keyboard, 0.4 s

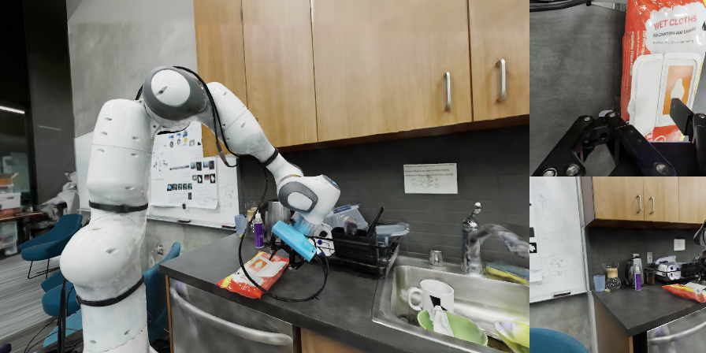R 28 316 722, -49 82 31, -72 -57 38, 58. Camera 524, 0 2 100, 100 6 0

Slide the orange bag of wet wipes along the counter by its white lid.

> a18 r14 w9 k3 l5 x1
